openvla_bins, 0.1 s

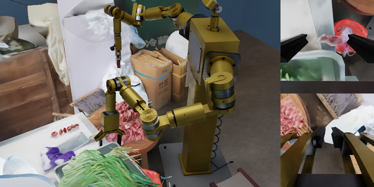R -150 -199 2294, -1 84 55, -16 -54 82, 19. L -160 289 1738, -6 87 49, 91 -16 39, 90. Camera 1369, 0 -83 -56

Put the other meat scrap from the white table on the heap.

128 128 128 128 128 128 52 128 128 128 128 127 127 253
